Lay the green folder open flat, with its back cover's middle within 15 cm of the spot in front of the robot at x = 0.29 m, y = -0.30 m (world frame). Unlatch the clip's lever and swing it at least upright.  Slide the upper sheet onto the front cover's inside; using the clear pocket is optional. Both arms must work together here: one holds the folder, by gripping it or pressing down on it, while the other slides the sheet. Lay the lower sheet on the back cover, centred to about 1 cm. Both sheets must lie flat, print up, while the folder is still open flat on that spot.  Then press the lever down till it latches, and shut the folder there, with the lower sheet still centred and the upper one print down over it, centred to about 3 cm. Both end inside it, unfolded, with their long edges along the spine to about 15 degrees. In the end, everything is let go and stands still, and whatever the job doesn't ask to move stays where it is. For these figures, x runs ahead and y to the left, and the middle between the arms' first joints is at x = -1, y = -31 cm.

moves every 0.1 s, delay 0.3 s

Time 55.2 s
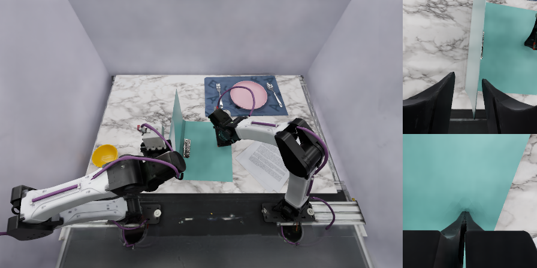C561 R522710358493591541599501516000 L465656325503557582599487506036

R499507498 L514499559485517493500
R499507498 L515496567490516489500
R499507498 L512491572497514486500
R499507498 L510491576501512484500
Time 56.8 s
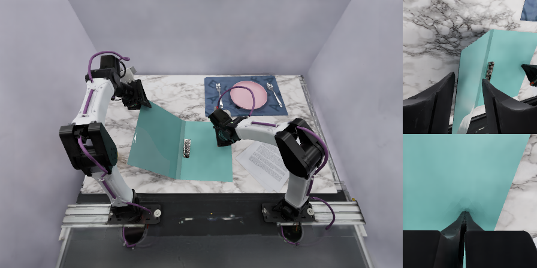C561 R522710358493591541599501516000 L436668382538583540589455510036

R499507498 L487530509510508480500
R499507498 L489530510511506484500
R499507499 L491533509511505488500
R499507498 L492537508510504490500
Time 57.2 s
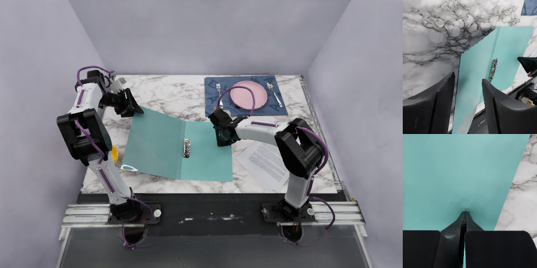C561 R522710358493591541599501516000 L426682383557575535577437510036

R499507498 L495535507510503491500
R499507498 L497532507509503492500
R499507498 L499528507509503492500
R499507498 L500526507509502492500
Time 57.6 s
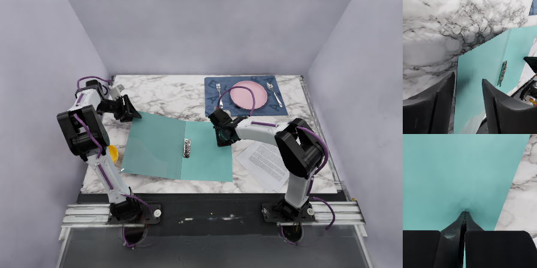C561 R522710358493591541599501516000 L422693384561571535574433507036

R499492497 L496520505508502491500
R500477497 L490512504508501491500
R500462496 L485504505508501491500
R499447498 L481498506508501492500
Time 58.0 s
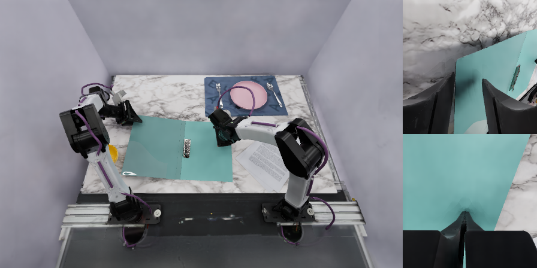C561 R522710358493591541599501516000 L420702385562571535574433505036

R498435503505501504514 L482488508509501493500
R497423512510501509507 L485481507508502492500
R518425511513502512513 L494472503507502492493
R539431509514503513505 L500465500506503492493
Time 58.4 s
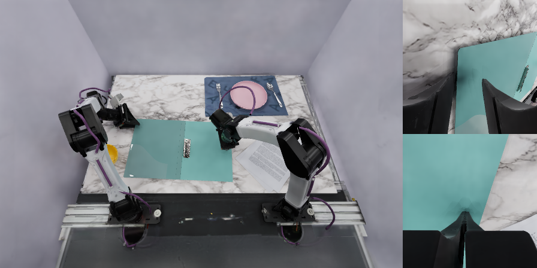C561 R527708352501595532599494516000 L415706385562570535574432505036

R554439505514503513518 L523471486507513499491
R559445500512502513512 L542474475509523506495
R555448501513500513519 L558477466512531513492
R554450501513498513512 L569479461513537518495
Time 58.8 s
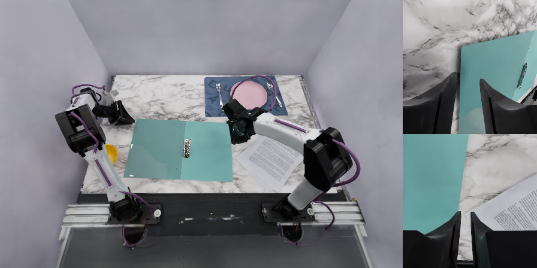C561 R539692352499593537599497511015 L411702385562570535574433503029

R554451501513497512520 L567483461513538520493
R555450501514496512512 L560490462513537521495
R555451501514495511519 L555496462512535521492
R555450501514494511512 L554498462511534521495
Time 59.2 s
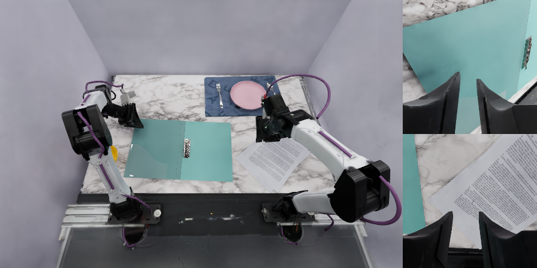C561 R564681349496591542600504502038 L429697375560577520579444477021

R555447504516492510520 L555498464512534521493
R555441508518491509512 L555498467512534521500
R556440510520491507519 L555498467512534520495
R557444509518490507512 L554499467511533520500
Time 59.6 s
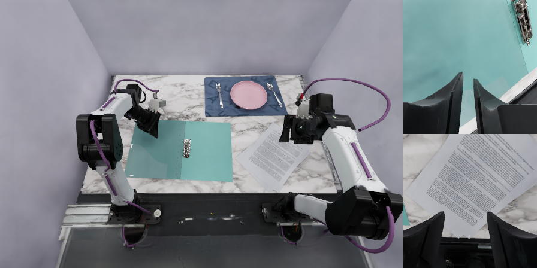C561 R588673344492589544599512493060 L449695360545589503574464443012

R534457511516489505508 L553500465510532521493
R511467514515488502500 L552500464508531521495
R490475516513488500500 L533499476506520514500
R487474518513490499500 L514499491503508507500
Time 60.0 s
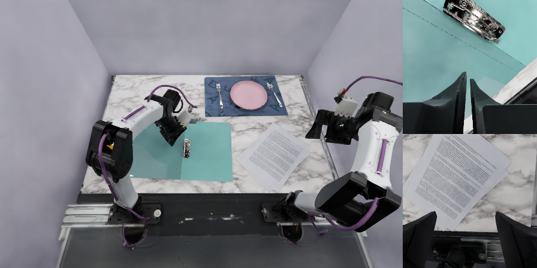C561 R611662342487585551597521489081 L468694349523597498551487415002

R492474519513493498500 L499502503
R495474520513495497500 L495504506500495500500
R497476518512496497500 L500504504499496498500
R499482514510498497500 L503504503499497497500
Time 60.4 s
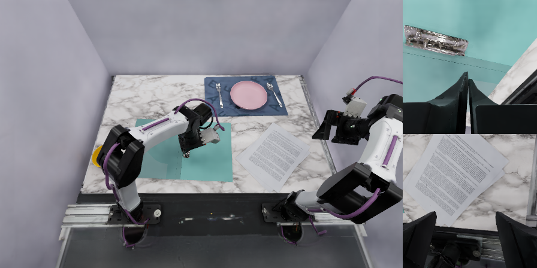C561 R612661341481584551597525495081 L480692340507600501527499404000

R501488509507499498500 L503504502499497497500
R501494505504500499500 L503503502499498497500
R502498503 L504502501499499497500
R502501501 L505501500
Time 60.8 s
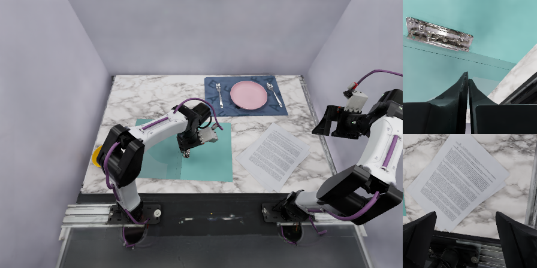C561 R611656345480579557597524501081 L478693341505600502530500405000

L505501500
L504500500
R501502499 L502500500
R501502499
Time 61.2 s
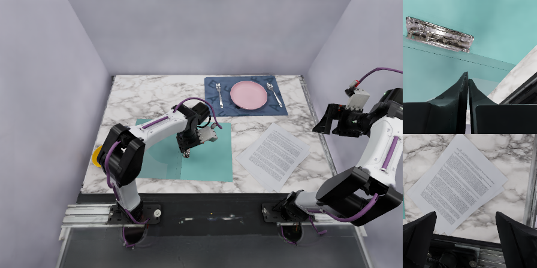C561 R611655346480578560597523502081 L478693341506600501531499405000

R501502499
hold
hold
hold
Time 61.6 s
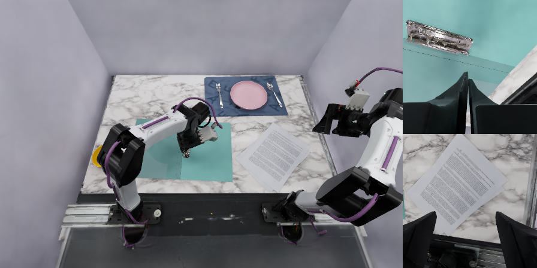C561 R611655346480578560597523502081 L479693341507600501531498405000

hold
L500507501499501503500
L500515502498501506500
L501520502498501508500
L501520503498501509500
L501514505500500508500
L502506505502501505500
L501505504502501505500
L500504503502501505500
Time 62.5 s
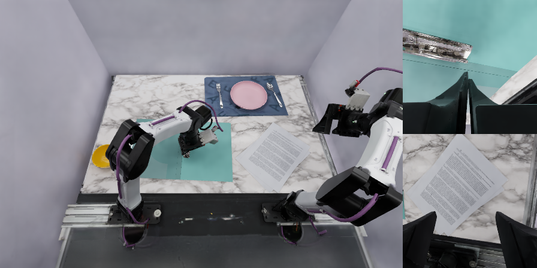C561 R611655346480578560597523502081 L479700341501600495532495405000

L500507503501501505500
L501508502501501506500
L501508503501501506500
L501505503501501505500
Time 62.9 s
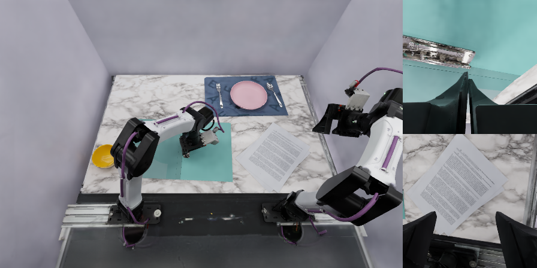C561 R611655346480578560597523502081 L479702342498600495531496405000

L500502502501500504500
L500499502502500503500
L500498502502500502500
L500498501502501502500
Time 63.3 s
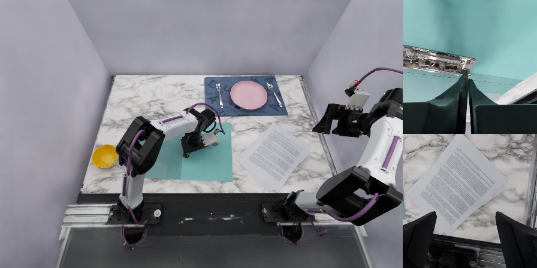C561 R611655346480578560597523502081 L480705343495600494531496405000

L500498501
hold
hold
hold
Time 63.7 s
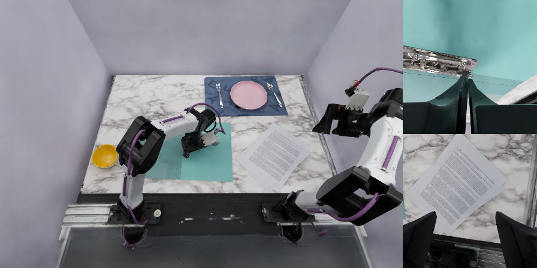C561 R611655346480578560597523502081 L480705343494600495531497405000

hold
hold
hold
L499503499
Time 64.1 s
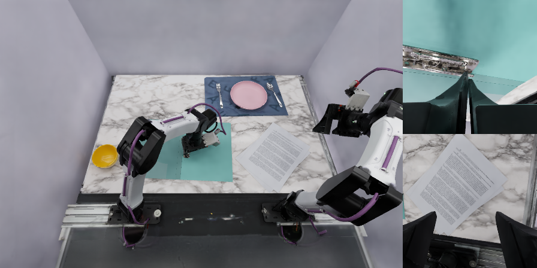C561 R611655346480578560597523502081 L480705343493600497531499405000

L499506499
L499507499
L499510499
L499513498
L498514498
L497513497
L496511496
L495509495
L495509494
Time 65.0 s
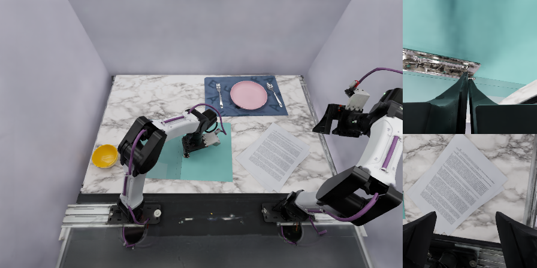C561 R611655346480578559597523502081 L480706344494600497531499405000

L495508494
L496506496
L496505496
L496504496
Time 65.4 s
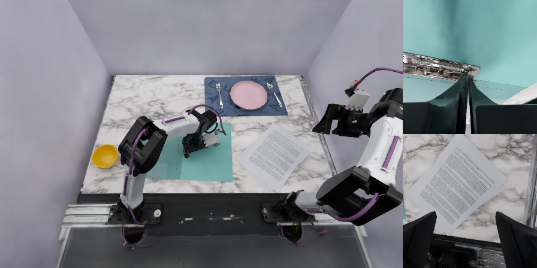C561 R611655346480578559597523502081 L480707344494600497531499405000

L496504495
L496504495
L496504495
L496504496
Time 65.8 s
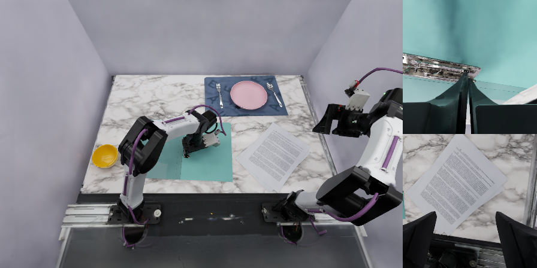C561 R611655346480578559597523502081 L480707344494600498530500405000

L496504496
L496504495
L496504495
L496504495
L496498495
L496492494
L498488487499500499500
L501485482500500497500
L506479475501499493500
L514473475503499488500
L529460481507499480500
L542450487510499473500
L559455499513494470514
L569465507514489470507
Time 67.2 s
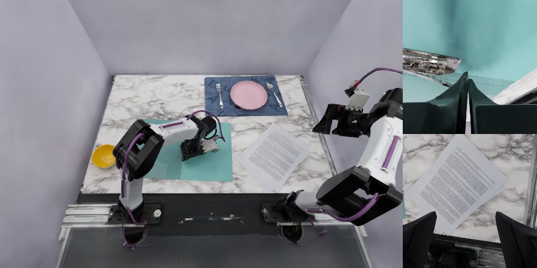C561 R611655346480578559597523502081 L479706336494600496530498405000

L578480516514483471508
L585487523514479472500
L591489529516477471508
L594489534517475471506
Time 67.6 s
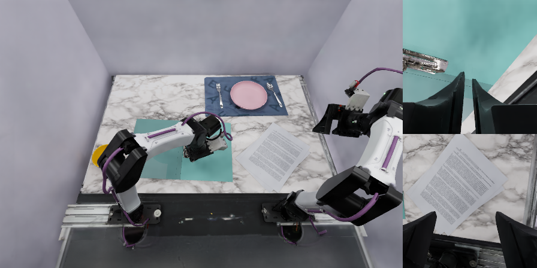C561 R611655346480578559597523502081 L492697333515599507534502406008

L598483539520474469509
L600476543521473467505
L593474540520476469507
L585475535518478471500
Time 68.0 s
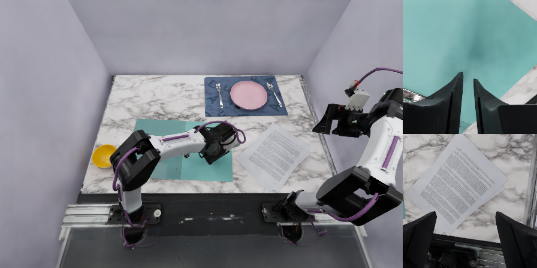C561 R611655346480578559597523502081 L512702335528594520551503414014

L566479524515484477500
L552482515512489481500
L542485508509493485500
L539486506508495487500
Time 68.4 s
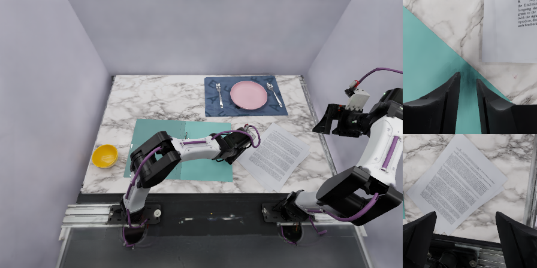C561 R611655346480578559597523502081 L533706341538584539567504426021

L532484507507496489500
L527483509506497490500
L520483509504498492500
L518483510504498493500
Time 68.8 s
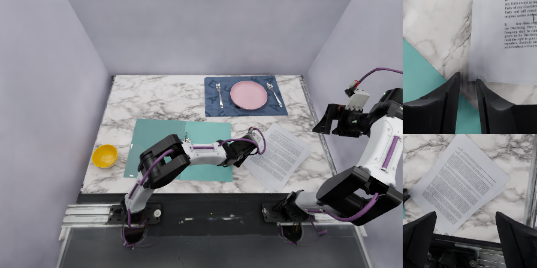C561 R611655346480578559597523502081 L540708340541579545571503430021

L517483509504498493500
L517483509504499493500
L515484508503499494500
L513484507503499494500
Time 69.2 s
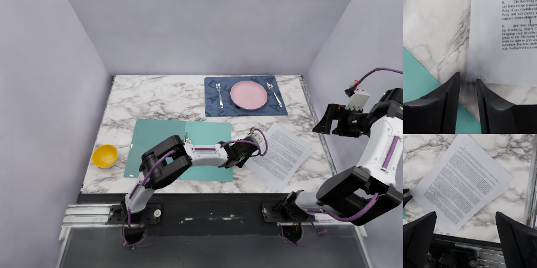C561 R611655346480578559597523502081 L542708340542578547572503431021

L510485505503499495500
L506490503502500497500
L502494501
L501495500
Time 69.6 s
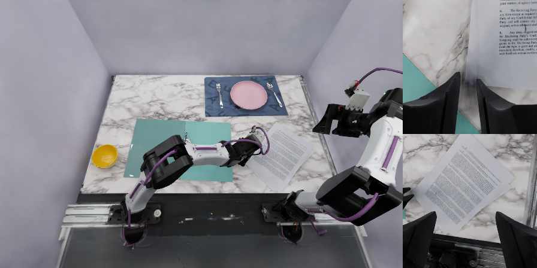C561 R611655346480578559597523502081 L545707342544575549573501431021

L500496500
L500496500
L500496500
L500497500
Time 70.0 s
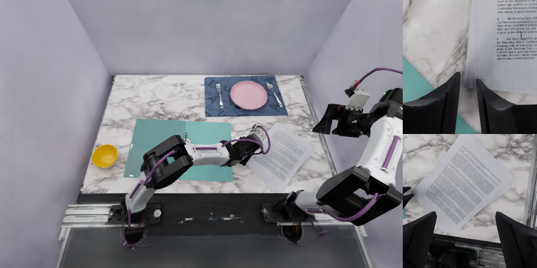C561 R611655346480578559597523502081 L546706343545574550573501432021

L500497500
L500497500
L500497500
L500497499
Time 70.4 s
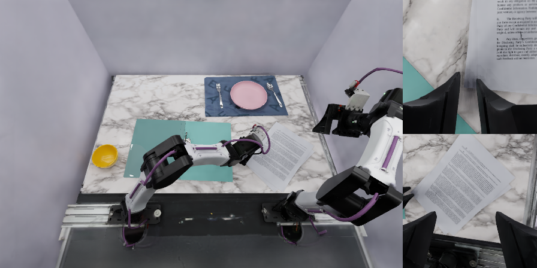C561 R611655346480578559597523502081 L546705343546574550573501432021

L500497499
L500497500
L500497500
L500497500
L499498499
L499498499
L499498499
hold
L499501499
L498503499
L498503499
L499503499
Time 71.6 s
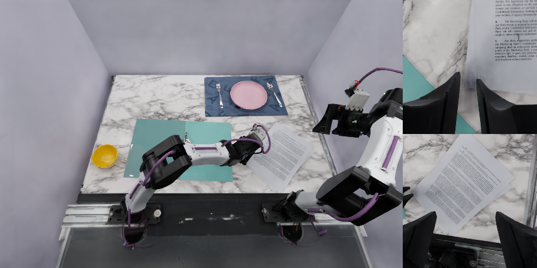C561 R611655346480578559597523502081 L547704343546573550573501432021

L503503500
L506502500
L509502500
L512503501
L511508500499499501500
L509514500499498502500
L505520499498498503500
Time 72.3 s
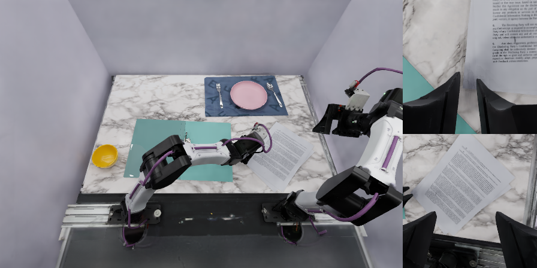C561 R611655346480578559597523502081 L548702343547573550573500431021

L501525499498498505500
L498525500498498505500
L498523501498498504500
L498521501498497503500
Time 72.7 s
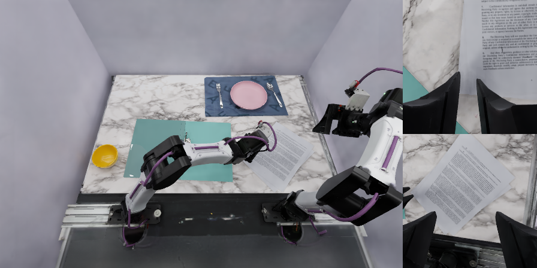C561 R611655346480578559597523502081 L552699343549571550572499430021

L498521501498497503500
L498519501498498503500
L499512501
L500503501
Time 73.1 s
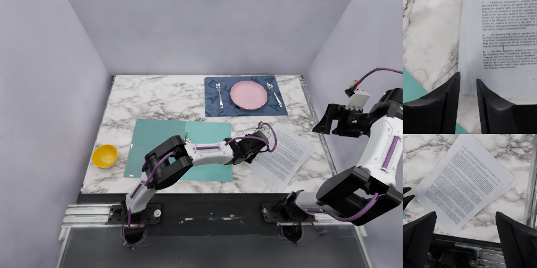C561 R611655346480578559597523502081 L552701343548572550572500431021

L501496502
L501496502
L500497501
L500498501
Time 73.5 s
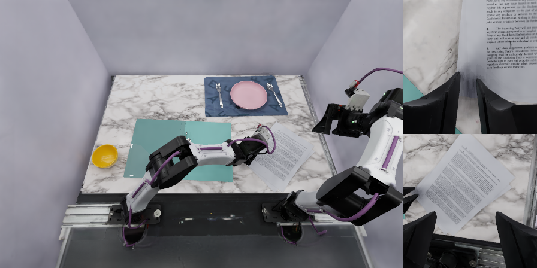C561 R611655346480578559597523502081 L551705343545574549573501431021

L500498501
L500498501
L500498500
L500498500
L500498500
L500498500
L500498500
L500498500
hold
L501502499
L501505499
L501508499
L501509500
L500512499
L499516499
L498519498
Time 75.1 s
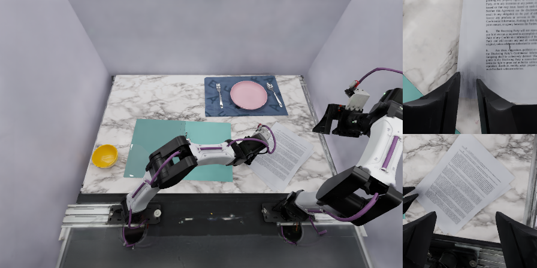C561 R611655346480578559597523502081 L552705343546574550573500432021

L497521498
L496522497
L494523496499500504500
L493524496499500504500
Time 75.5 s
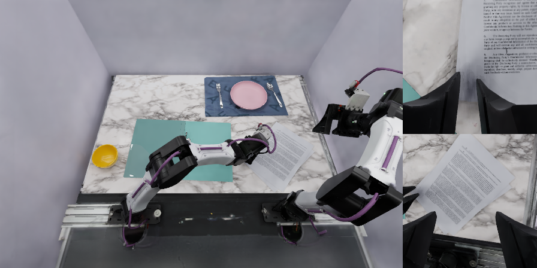C561 R611655346480578559597523502081 L553704344548572550573499432021

L493524496499500504500
L493524496498500504500
L493521496498500504500
L496513497
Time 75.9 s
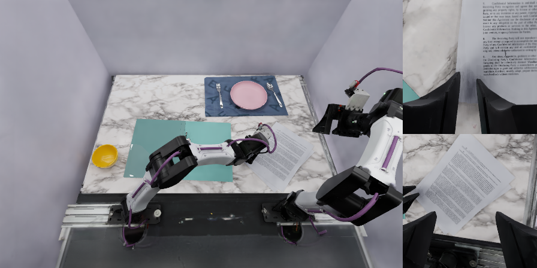C561 R611655346480578559597523502081 L553704344548571551573499432021

L498506498
L498506498
L498505498
L497505498
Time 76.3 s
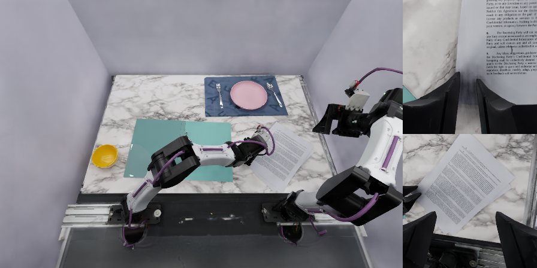C561 R611655346480578559597523502081 L552708344547573550573500432021

L498505498
L498505498
L498505498
L498505498
L498505498
L498504498
L498504498
L498504498
L498504498
L498504498
L498504498
L498504498
L498504498
L498504498
L498504498500500501478
L498504498500500501478
L496504499500500502487
L495504500499500502492
L495504500499500502492
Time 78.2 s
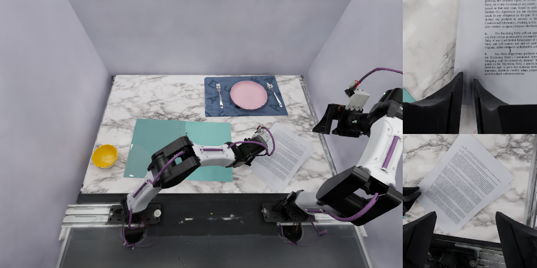C561 R611655346480578559597523502081 L553708343547572551573500432011

L495504500499500502492
L495500500
L496496499
L496492498
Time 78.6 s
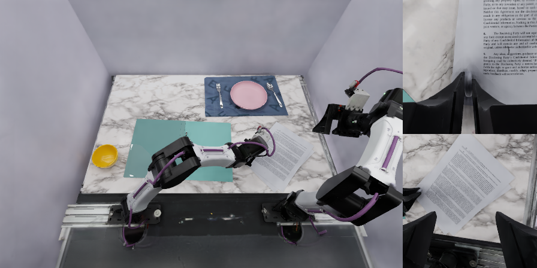C561 R611655346480578559597523502081 L553708343547572551573500432008

L496489498
L496485499
L497481499
L497477499
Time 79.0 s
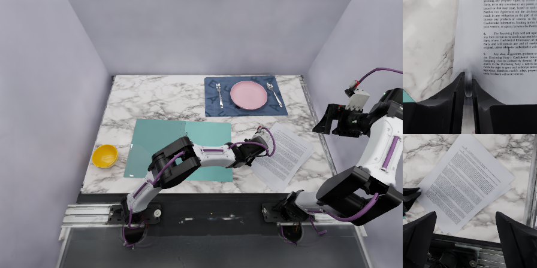C561 R611655346480578559597523502081 L553708343547572551573500432008

L497473499
L497474499
L498474500
L499474500
L499474500
L500474500
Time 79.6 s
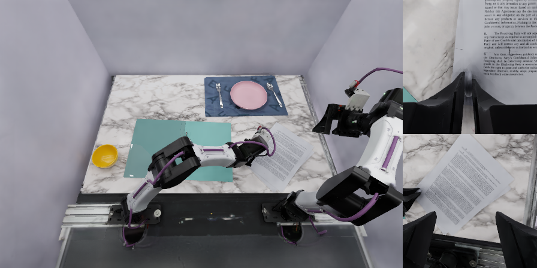C561 R611655346480578559597523502081 L552708343546573550573500432008

L500474500
L501475501
L504476502501501497492
L509478504502501495492
